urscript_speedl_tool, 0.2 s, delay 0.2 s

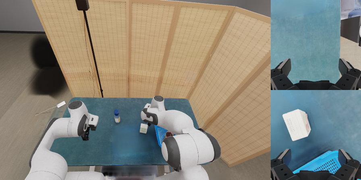R 180 995 568, -3 100 1, 49 0 87, 85. L -293 857 391, 0 100 0, -4 0 -100, 85. Camera 1155, 3 72 69, 100 -3 0

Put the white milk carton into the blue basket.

speedl(in_tool([0.043, -0.026, 0.037, 0.01, 0.00, -0.23]), a=5) # right
rq_move(1) # right
speedl(in_tool([0.000, 0.000, 0.000, 0.00, 0.00, 0.00]), a=5) # left
rq_move(0) # left
